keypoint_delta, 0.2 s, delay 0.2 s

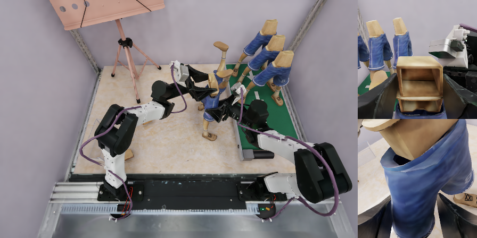R 117 665 441, -81 1 59, 57 28 77, 59. L 107 546 472, 92 -39 7, 11 9 -99, 57. Camera 860, -3 87 50, 100 4 0

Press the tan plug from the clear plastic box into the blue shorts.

R500499500522513530475490467 L502529499497502541507511461
